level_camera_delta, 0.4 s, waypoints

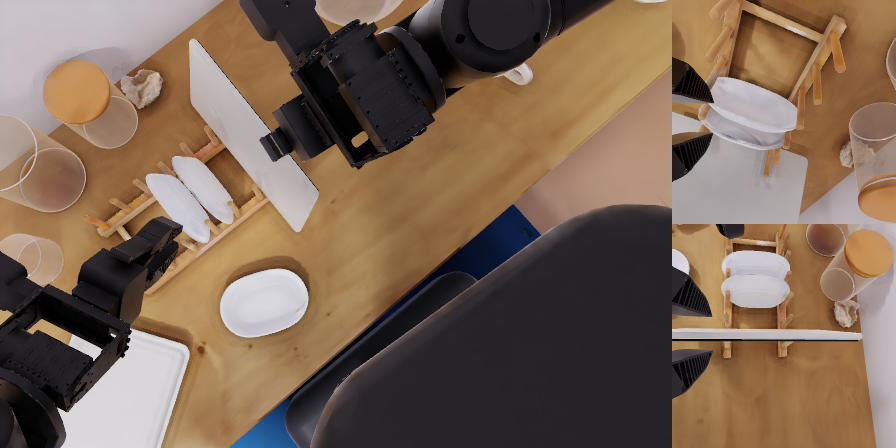R -52 660 199, -35 93 11, 76 22 61, 27. L -209 764 99, 30 73 61, 30 -68 67, 25. Camera 887, 0 99 15, 100 0 0

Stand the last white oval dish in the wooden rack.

R547488519500499500501 L517492494481488503501
